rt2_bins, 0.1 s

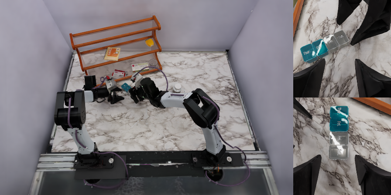R 387 95 48, 59 62 -52, 72 -70 -1, 65. L 372 180 64, 28 -92 -28, -96 -29 -1, 57. Camera -155 47 962, 49 -2 -87, -1 -100 1

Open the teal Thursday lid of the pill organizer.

0 128 128 128 128 128 127 76 128 128 128 128 128 127 97
